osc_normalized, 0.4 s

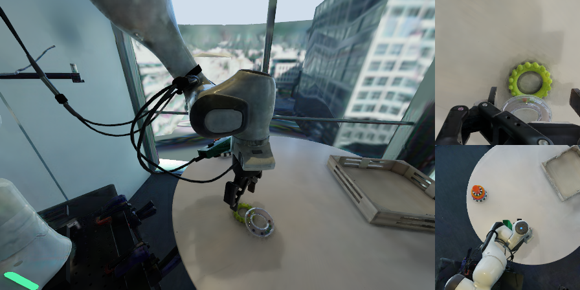R 483 -215 57, -1 1 -100, 99 17 0, 87. Camera 212 -430 424, 56 68 -47, 77 -64 -1

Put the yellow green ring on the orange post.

[0.000, 0.004, 0.000, 0.000, 0.000, 0.000, -1.00]
